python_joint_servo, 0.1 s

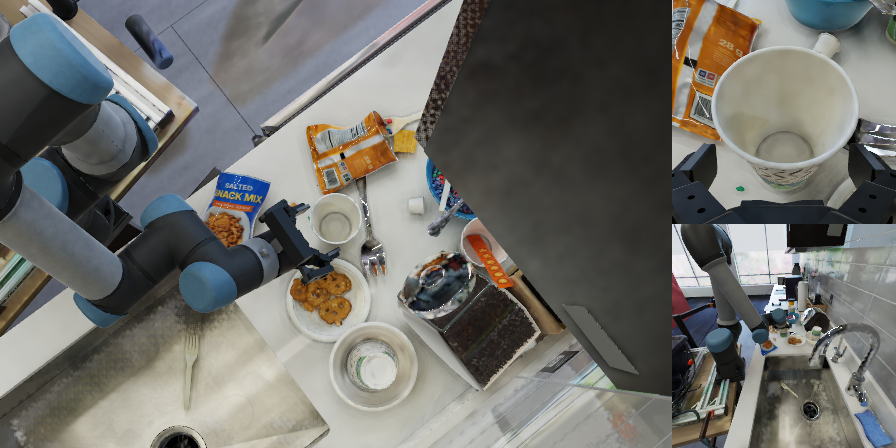R joints -188 -83 150 -165 -45 -79, 362 261 259, 18 68 -71, 97 -26 0, 85. Camera 516 120 1660, -10 12 -99, 77 64 0
arm.servo_j([-3.275, -1.444, 2.625, -2.882, -0.793, -1.387])
arm.gripper.move(0.085)

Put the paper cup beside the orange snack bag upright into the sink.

arm.servo_j([-3.263, -1.418, 2.619, -2.914, -0.796, -1.373])
